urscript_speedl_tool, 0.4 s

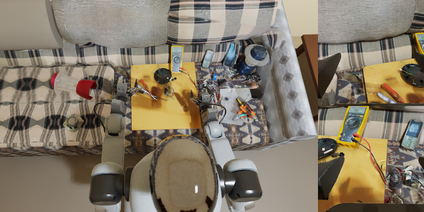R 242 1221 519, -16 29 94, 98 0 17, 98. L -175 1068 518, 13 26 96, 99 1 -14, 98. Camera 1333, 0 95 32, 100 0 0

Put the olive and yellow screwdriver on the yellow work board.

speedl(in_tool([-0.027, 0.083, -0.025, 0.13, -0.43, -0.04]), a=5) # right
rq_move(39) # right
speedl(in_tool([0.000, 0.000, 0.000, 0.00, 0.00, 0.00]), a=5) # left
rq_move(0) # left
